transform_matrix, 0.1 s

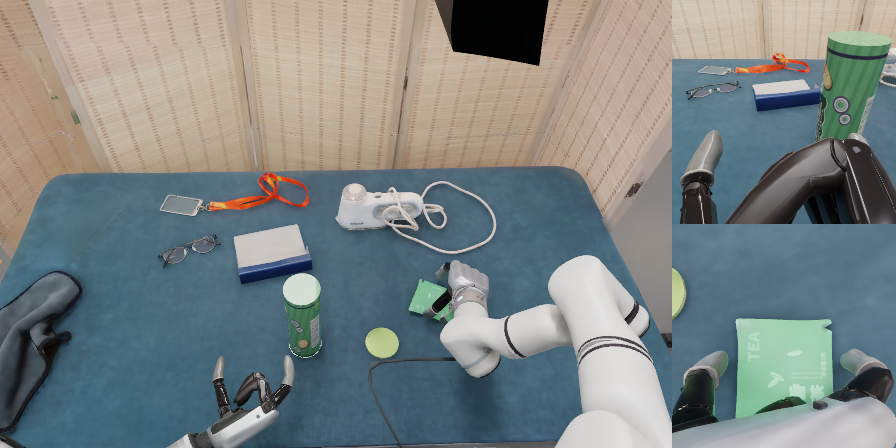R 486 -225 28, 15 40 -91, 91 -42 -3, 92, tips 13 73 141, 7 152 156, -7 76 90, -25 81 80, -43 81 72. L 294 131 148, 98 -1 -18, -1 -100 0, 94, tips 17 68 142, 28 151 151, 30 76 89, 42 82 72, 60 82 66. Camera -81 24 937, 65 -4 -76, -4 -100 2
right matrix: 0.390 0.909 0.148 0.486 0.818 -0.416 0.397 -0.225 0.422 -0.034 -0.906 0.028; gripper: 0.092; thumb: 0.013 0.073 0.141; index: 0.007 0.152 0.156; middle: -0.007 0.076 0.090; ring: -0.025 0.081 0.080; little: -0.043 0.081 0.072
left matrix: 0.179 -0.013 0.984 0.294 0.002 -1.000 -0.014 0.131 0.984 0.004 -0.179 0.148; gripper: 0.094; thumb: 0.017 0.068 0.142; index: 0.028 0.151 0.151; middle: 0.030 0.076 0.089; ring: 0.042 0.082 0.072; little: 0.060 0.082 0.066

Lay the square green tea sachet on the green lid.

right matrix: 0.391 0.909 0.145 0.486 0.818 -0.415 0.397 -0.225 0.421 -0.037 -0.906 0.020; gripper: 0.098
left matrix: 0.179 -0.013 0.984 0.294 0.001 -1.000 -0.013 0.131 0.984 0.004 -0.179 0.148; gripper: 0.098; thumb: 0.017 0.069 0.142; index: 0.028 0.150 0.151
